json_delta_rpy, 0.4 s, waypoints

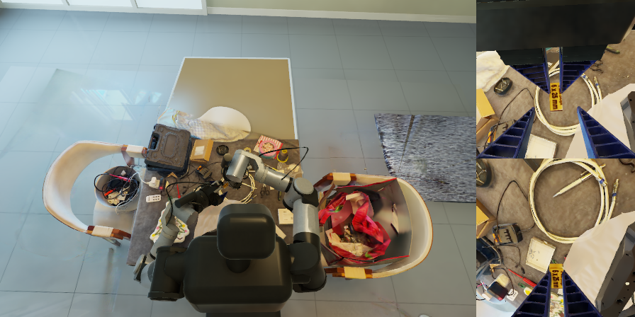R 421 42 193, 19 14 -97, -76 -60 -24, 16. L 401 71 190, 59 -60 -54, -79 -57 -24, 58. Camera -90 -9 1401, 47 0 -88, -2 -100 -1

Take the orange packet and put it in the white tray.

{"right": {"position": {"x": 0.1, "y": 0.3, "z": 0.2}, "rotation": {"roll": 0.0, "pitch": 0.0, "yaw": 0.1}, "grip": 0.00}, "left": {"position": {"x": 7.4, "y": -7.3, "z": -6.0}, "rotation": {"roll": 0.0, "pitch": 0.2, "yaw": -0.2}, "grip": 0.00}}
